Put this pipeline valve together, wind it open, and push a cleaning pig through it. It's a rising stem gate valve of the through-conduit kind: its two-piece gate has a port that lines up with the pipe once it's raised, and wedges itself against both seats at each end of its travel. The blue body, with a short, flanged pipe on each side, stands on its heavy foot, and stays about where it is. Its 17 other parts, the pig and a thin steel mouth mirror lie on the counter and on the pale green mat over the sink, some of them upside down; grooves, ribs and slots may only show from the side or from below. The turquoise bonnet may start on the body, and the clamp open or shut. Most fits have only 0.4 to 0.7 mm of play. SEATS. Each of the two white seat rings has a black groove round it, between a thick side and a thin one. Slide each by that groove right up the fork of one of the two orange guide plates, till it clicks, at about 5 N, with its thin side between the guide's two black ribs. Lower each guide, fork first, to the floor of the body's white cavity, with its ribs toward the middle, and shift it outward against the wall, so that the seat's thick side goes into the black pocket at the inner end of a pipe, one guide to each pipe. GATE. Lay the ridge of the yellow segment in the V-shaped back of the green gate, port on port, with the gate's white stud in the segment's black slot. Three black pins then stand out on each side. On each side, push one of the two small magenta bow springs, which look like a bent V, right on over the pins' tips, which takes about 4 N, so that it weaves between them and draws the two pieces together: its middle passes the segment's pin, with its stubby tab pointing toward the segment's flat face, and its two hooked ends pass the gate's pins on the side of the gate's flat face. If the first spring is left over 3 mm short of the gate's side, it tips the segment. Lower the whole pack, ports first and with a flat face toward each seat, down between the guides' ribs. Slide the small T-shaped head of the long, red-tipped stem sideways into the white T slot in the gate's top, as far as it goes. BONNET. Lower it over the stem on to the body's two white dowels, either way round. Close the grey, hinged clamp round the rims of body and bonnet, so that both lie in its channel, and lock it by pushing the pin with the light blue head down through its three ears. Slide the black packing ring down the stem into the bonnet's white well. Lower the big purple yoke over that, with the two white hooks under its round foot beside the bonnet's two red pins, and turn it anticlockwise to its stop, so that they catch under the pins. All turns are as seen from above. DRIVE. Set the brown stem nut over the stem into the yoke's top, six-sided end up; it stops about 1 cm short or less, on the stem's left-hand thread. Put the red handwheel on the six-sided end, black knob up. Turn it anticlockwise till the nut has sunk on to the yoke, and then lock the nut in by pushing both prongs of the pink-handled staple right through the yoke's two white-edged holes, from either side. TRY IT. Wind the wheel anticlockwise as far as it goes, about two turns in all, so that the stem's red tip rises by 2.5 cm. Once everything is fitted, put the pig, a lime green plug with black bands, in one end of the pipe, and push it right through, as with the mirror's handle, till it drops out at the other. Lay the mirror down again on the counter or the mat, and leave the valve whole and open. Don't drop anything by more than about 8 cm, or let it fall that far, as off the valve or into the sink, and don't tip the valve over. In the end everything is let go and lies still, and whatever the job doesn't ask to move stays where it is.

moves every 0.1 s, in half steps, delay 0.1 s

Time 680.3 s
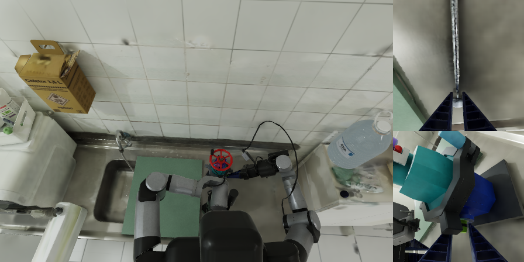C561 R535778336409540501534576555025e605744275 L516792285496599484598500481016e456711305

L501502497498500501484
L501502497498502501484
L501502497500502500495
L501500497500500500495
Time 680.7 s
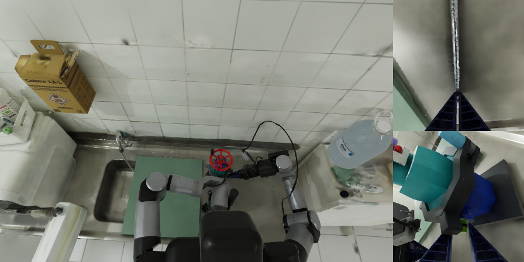C561 R535778336409540501534576555025e605744275 L516792285496599484598500480005e456712305

L499500498500500500495
hold
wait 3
R512496500 L501488502
R522490501 L501476502
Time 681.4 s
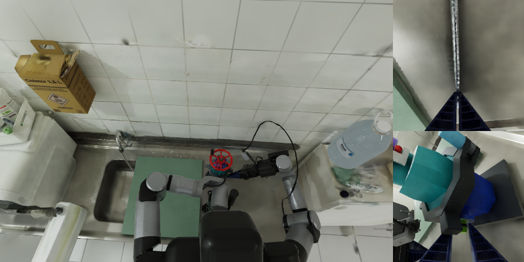C561 R536777336408540500534577555025e605743275 L516792284496598483598501480006e456711305

R518492503 L503478505
R517492502 L499478505502498499495
R521490500 L491474505502496499495
R526488501 L492470507502496499495
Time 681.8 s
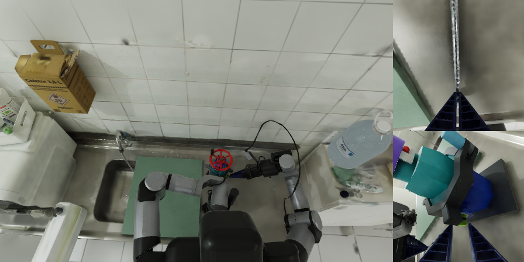C561 R540776336408540500534577555025e606742275 L515788285496599483598500481006e455709305

R522492501 L496476505
R511496503 L491478508502494499495
L483478510500490500495
L478478510500488500495
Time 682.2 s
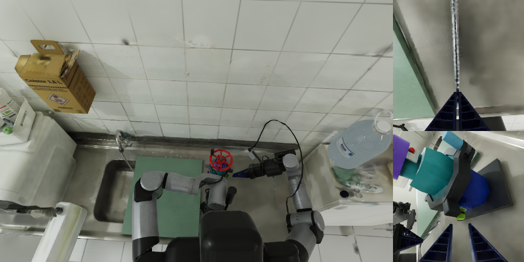C561 R542775336408540501534577555025e608741275 L512783286497598483599500485006e451706306

Re510490501 L480480509502488499495
Re510488501 L480480509501490497495
L481480506499490498495
L483482507500490500495
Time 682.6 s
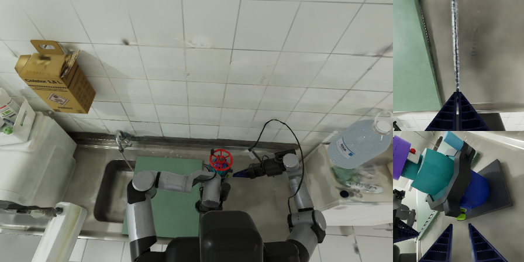C561 R542775336409540501534576555025e608740275 L508780287499599483600500493006e445704305

L482482508502490499495
L481482511502490499495
L481482511499488498495
L481482511499488498495
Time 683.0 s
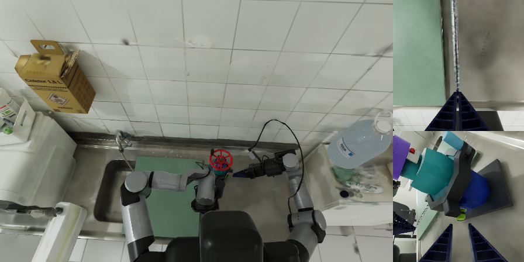C561 R542775336409540501534576555025e609740275 L504776289501599483600499501006e439702304

L479482512502488499495
L479480512502488499495
L483484510500490500495
L483486510500490500495
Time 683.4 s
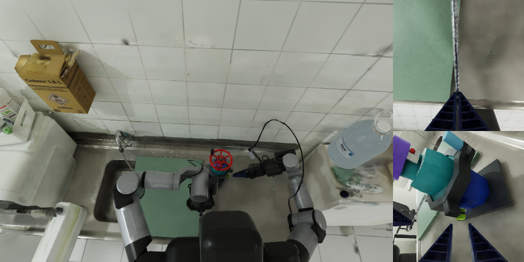C561 R542774336409540501534576555025e609740275 L500773291502599483600499509006e433700302

L482486513500488500495
L478484515502486499495
L478484515501486497495
L480484514499486498495
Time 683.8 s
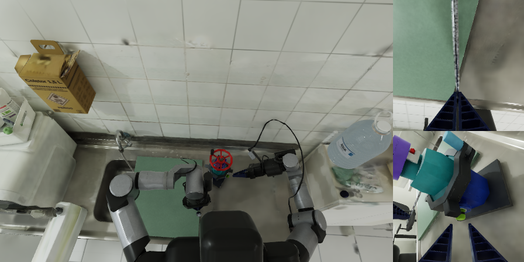C561 R542774336409540501534576555025e609739275 L495771294504599484598499518006e429698300

Re507492500 L485486513500488500495
Re507492500 L484488516502486499495
L480488518502484499495
L480488518500484500495
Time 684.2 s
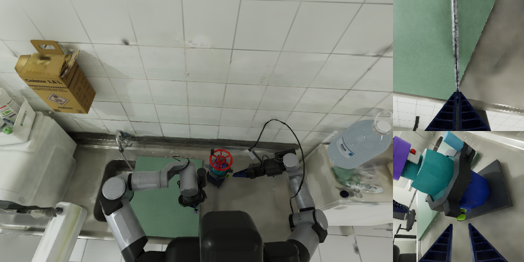C561 R542775336409540501534576555025e609739275 L491768297506599484596498527006e424697298

L481488520500484500495
L483488519500484500495
L483490519499482498495
L482492522501480497495
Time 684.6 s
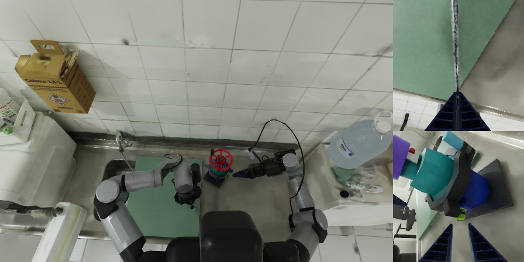C561 R542775336409540501534576555025e609739275 L488767300508598484593498538006e419695295

L482494524502480499495
L483494523500480500495
L484498525500478500495
L485502527500478500495
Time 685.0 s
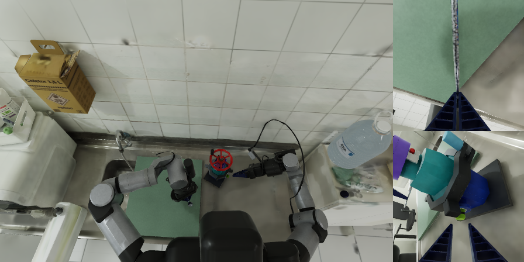C561 R542775336409540501534576555025e610739275 L484766304510598486586498551006e416695293

L485504527500478500495
L489502520500482500495
L491506521500480500495
L494512526500478500495e495516499
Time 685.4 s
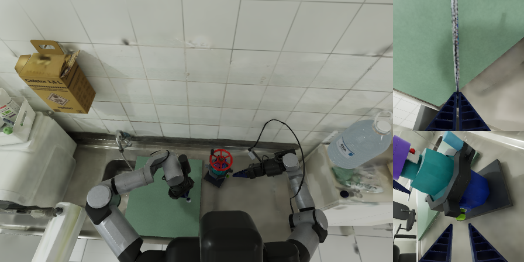C561 R542774336409540501534576555025e610739275 L482767308512598487578498563006e414695292

L493514527501476502495e496518498
L498508517500484500495
L503510517500486500495
L505516520500480500495
